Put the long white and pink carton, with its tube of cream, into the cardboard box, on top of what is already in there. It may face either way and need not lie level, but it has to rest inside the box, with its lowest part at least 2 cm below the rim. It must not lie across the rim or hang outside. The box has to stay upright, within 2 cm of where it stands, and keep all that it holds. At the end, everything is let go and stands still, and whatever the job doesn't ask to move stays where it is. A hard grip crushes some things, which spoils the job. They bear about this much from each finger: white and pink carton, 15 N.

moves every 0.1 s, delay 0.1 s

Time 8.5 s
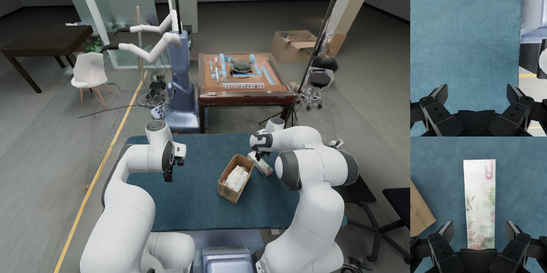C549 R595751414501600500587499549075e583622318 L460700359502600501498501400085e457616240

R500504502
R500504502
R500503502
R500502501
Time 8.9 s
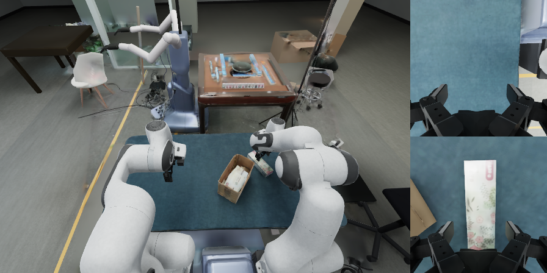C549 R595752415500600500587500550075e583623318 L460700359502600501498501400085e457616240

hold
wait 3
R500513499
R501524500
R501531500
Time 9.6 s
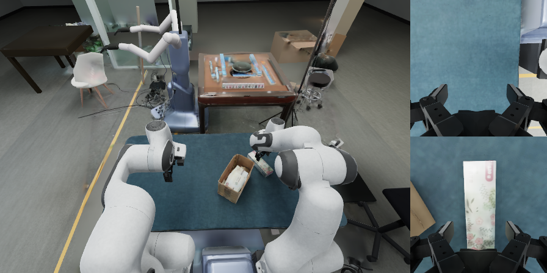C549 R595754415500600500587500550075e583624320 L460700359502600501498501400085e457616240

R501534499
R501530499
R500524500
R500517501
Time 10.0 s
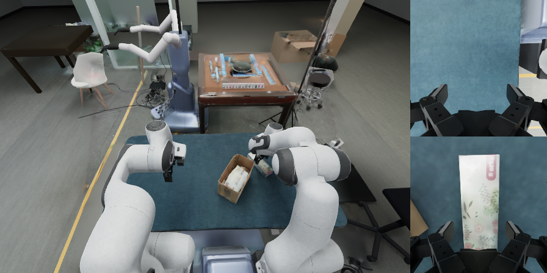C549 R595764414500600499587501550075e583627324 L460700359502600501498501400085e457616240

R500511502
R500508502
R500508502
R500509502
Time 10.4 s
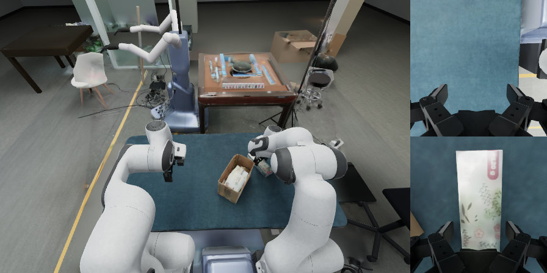C549 R595767414500600499587501550075e583629326 L460700359502600501498501400085e457616240

R500511502
R500510502
R500507502
R500504502
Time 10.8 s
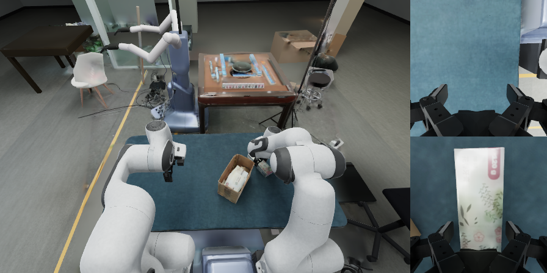C549 R595769414500600499587501550075e583630327 L460700359502600501498501400085e457616240

R500501502
R500500502
hold
hold
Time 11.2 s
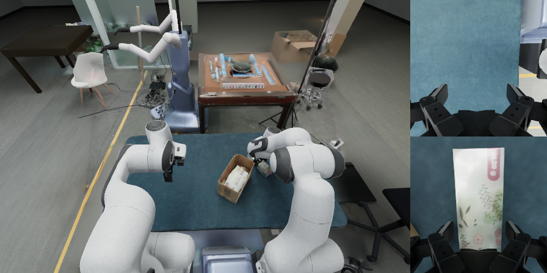C549 R595769415500600499587500550075e583630328 L460700359502600501498501400085e457616240

hold
hold
R500501500500499500482
R500501500500499500482
R500500500500500500483
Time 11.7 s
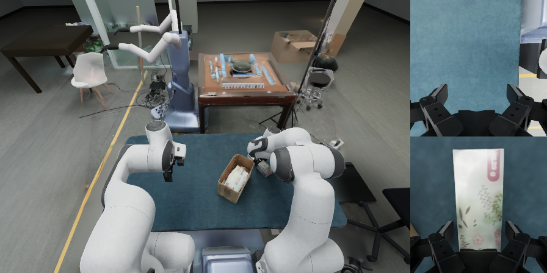C549 R595770415500600500586500550059e583630328 L460700359502600501498501400085e457616240

hold
hold
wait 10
R500490500
R500480500
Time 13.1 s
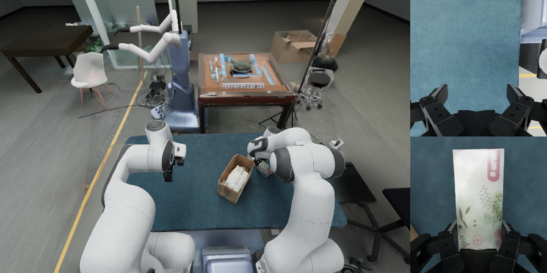C549 R595770415500600500586500550057e583630327 L460700359502600501498501400085e457616240

R500460500
R500441498
R500421494499506500500
R502407492499511499500
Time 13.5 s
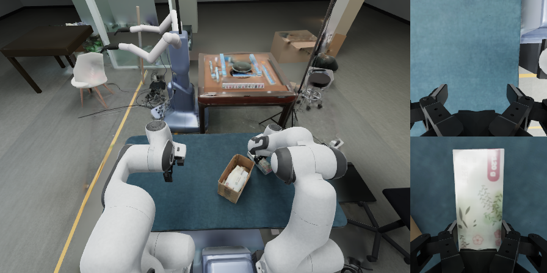C549 R594761418499600501587501549057e583627323 L460700359502600501498501400085e457616240

R500401487499520498500
R498402484498527497500
R485411475498531497500
R473421468497533497500
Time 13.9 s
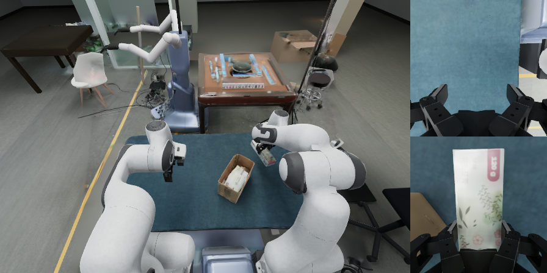C549 R593733417497600501596503527057e583618311 L460700359502600501498501400085e457616240

R457444457497533497500
R446463448497533497500
R440486440498533496500
R438500434498533496500
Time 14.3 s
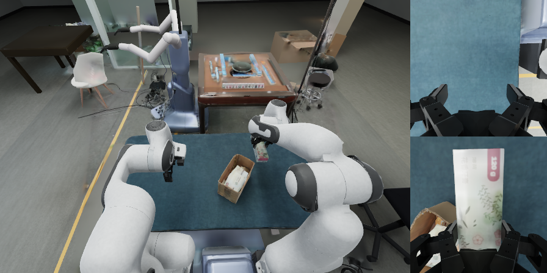C549 R577719410496600501600504493057e582612298 L460700359502600501498501400085e457616240

R438508433498534496500
R440509436500534496500
R448507443501530496500
R456505449502526496500
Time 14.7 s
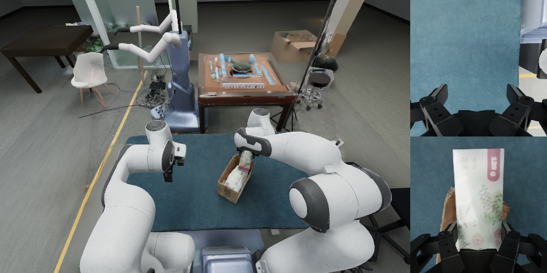C549 R555723394497600497591502459057e580610290 L460700359502600501498501400085e457616240

R469502459502517496500
R479500467502509496500
R492498477503504497500
R501496485503502497500
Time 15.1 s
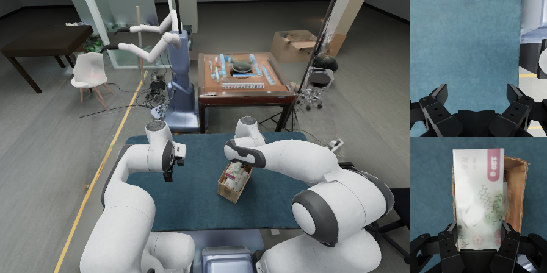C549 R544725385497600497585501448057e579609285 L460700359502600501498501400085e457616240

R507496489503502497500
R508495490502501497500
R508495490502501497500
R508495490502501497500
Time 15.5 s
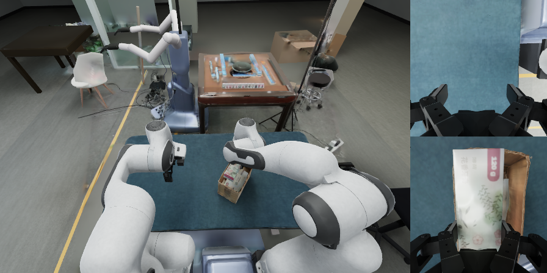C549 R544725384497600498585501447057e579608284 L460700359502600501498501400085e457616240

R508495491502501497500
R505496493
R503497496
hold
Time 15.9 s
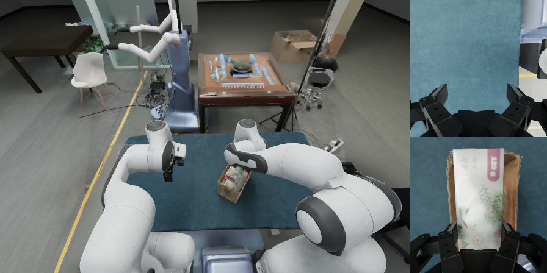C549 R546724382500600499584500446057e580608281 L460700359502600501498501400085e457616240

hold
R499502503
R499503503
R499503503
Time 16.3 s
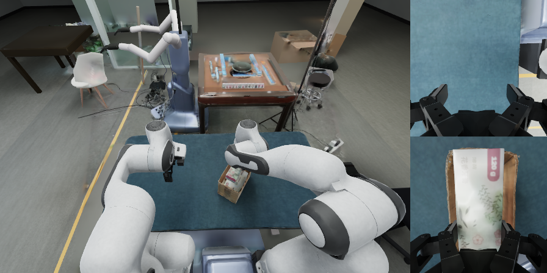C549 R546723381500600500584500446057e580608280 L460700359502600501498501400085e457616240

R499503503
R499503503
R499503503
R499503503
R499502503
R499501502
R499500502
R499499502
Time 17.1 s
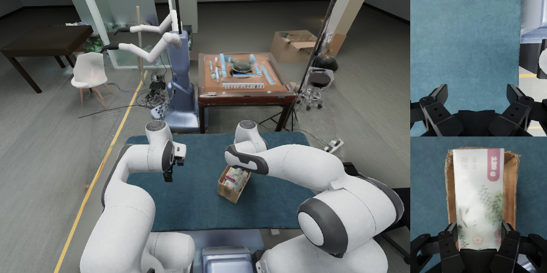C549 R546724381500600499584500446057e580608281 L460700359502600501498501400085e457616240

R499498502
R499498502
hold
hold
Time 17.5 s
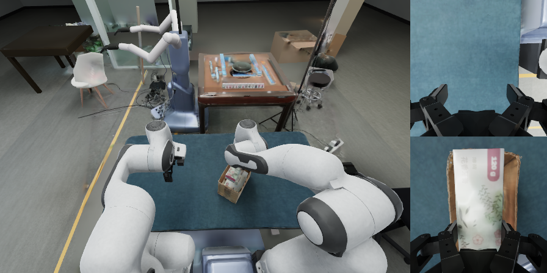C549 R546724382500600500584500446057e580608281 L460700359502600501498501400085e457616240

hold
R500500498
hold
R500515498
R500528498
R500537498
R499540498
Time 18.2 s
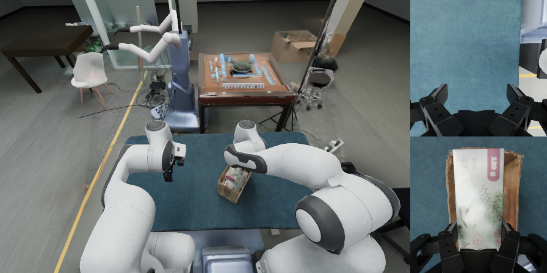C549 R546728382500600499584499446057e579609284 L460700359502600501498501400085e457616240

R500536498
R500529498
R500521498
R500515498
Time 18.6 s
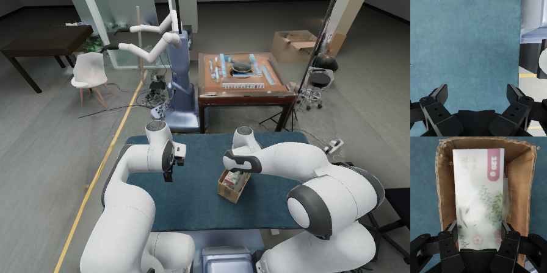C549 R545738382500600498584498446057e577610290 L460700359502600501498501400085e457616240

R500512497
R501511497
R501511497
R501511497
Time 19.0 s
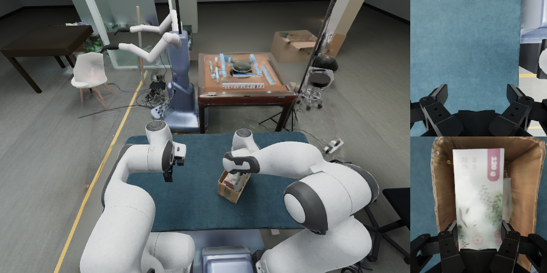C549 R545741383500600498584499446057e576611292 L460700359502600501498501400085e457616240

R501510497
R501507497
R501506496
R502505496
